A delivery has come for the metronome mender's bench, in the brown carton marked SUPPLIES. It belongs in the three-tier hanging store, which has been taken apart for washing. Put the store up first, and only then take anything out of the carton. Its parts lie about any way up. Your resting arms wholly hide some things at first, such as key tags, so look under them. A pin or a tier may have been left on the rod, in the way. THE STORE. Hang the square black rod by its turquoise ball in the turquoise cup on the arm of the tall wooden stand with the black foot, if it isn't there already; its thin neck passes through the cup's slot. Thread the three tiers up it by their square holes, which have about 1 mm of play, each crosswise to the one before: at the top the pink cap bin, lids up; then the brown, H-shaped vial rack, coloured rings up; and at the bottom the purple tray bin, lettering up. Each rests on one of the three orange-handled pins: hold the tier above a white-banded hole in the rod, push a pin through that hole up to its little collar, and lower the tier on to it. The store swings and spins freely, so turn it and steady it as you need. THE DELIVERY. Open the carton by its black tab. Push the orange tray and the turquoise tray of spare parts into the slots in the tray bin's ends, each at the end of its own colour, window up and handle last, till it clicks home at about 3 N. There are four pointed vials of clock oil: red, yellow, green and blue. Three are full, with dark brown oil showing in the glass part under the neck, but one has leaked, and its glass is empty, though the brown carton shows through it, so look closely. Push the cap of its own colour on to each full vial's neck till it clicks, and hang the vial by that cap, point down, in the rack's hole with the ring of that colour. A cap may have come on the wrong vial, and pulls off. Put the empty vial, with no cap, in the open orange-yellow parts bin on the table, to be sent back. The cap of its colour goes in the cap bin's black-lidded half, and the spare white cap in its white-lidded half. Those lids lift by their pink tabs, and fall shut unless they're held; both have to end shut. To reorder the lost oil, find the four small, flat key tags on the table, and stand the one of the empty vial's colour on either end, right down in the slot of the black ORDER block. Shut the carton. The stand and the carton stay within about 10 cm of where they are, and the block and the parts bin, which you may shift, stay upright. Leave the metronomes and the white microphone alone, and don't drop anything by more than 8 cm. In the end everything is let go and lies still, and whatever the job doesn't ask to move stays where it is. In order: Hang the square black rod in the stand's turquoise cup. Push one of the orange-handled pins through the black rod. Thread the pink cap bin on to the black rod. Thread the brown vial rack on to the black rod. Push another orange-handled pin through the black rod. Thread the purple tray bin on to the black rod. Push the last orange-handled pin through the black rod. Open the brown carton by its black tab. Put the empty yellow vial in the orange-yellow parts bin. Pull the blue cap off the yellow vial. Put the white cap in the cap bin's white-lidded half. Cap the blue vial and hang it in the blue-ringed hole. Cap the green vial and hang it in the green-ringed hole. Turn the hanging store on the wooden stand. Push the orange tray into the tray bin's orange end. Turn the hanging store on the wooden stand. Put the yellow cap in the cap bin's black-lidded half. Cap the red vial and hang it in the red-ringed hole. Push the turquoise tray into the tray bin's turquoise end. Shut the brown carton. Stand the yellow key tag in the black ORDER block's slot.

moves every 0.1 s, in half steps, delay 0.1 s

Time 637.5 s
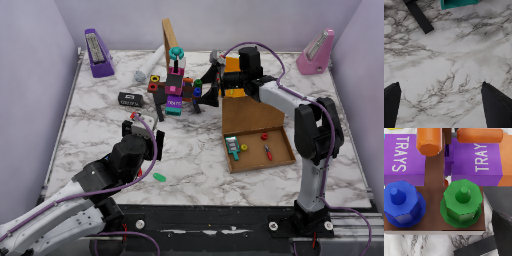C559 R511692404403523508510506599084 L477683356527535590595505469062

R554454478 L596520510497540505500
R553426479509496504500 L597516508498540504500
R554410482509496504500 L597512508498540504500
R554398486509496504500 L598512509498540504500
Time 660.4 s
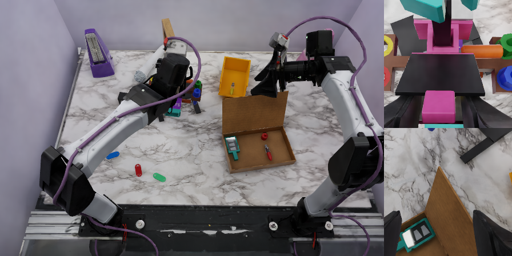C559 R553666390413540528536515592055 L492666396507546589599504490029

R539554479487548473500 L496468467500496500500
R541552480487548473500 L494472459499496502500
R540556482488550474500 L488482456
R539558484488550474500 L485492454500496504500
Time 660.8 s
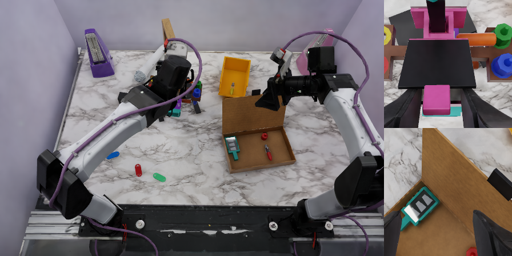C559 R559676384426555540557518580055 L492664391507547588599503490029

R541562485490550475500 L486500455500496504500
R541564485490550475500 L485510454499496506500
R543566481490550475500 L485512454496494507500
R542566478491550473500 L486514455496494507500
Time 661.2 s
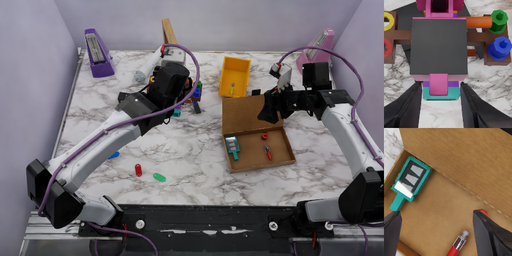C559 R564687378443568547574517565055 L491662385508545589599502490029

R543566477493550474500 L488508474499496506500
R542566474493550474500 L489506490499498506500
R536546487498542481500 L490506502499498506500
R533540487500540482500 L493506505499498506500
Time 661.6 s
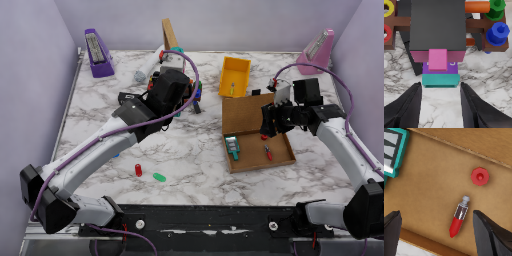C559 R569699371463579548587512548055 L491662381509545589599502489029

R529536492504536484500 L494506504499498506500
R527538487503534486500 L496506503499498506500
R521528493504528488500 L496506503
R521520499504524491500 L495506502499498506500
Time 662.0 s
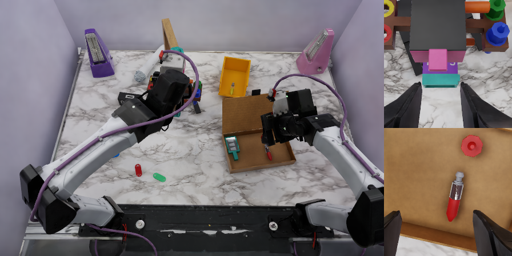C559 R573706366476584548593506536055 L491662381509545589599502489029

R516516504504522491500 L494506504499498506500
R515516501504518491500 L494506504
R513516500504516493500 L496506503
R513514500504516493500 L497506501
